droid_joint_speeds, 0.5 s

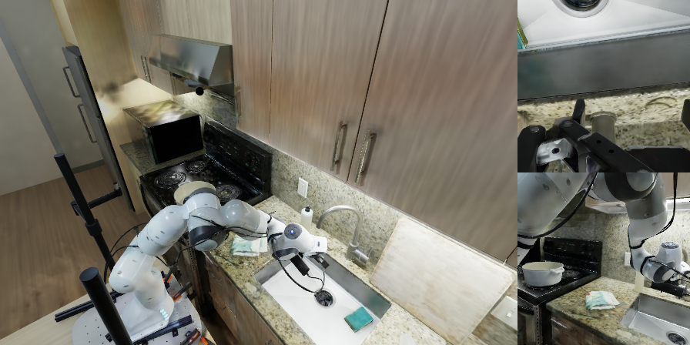R joints -46 39 22 -108 -1 177 -21, 690 -323 88, 54 -9 -84, 19 98 1, 88. Camera -61 -755 1108, 54 64 -54, 77 -64 0

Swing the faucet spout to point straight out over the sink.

[-0.22, -0.27, 0.36, -0.25, 0.05, 0.34, 0.08, 0.00]
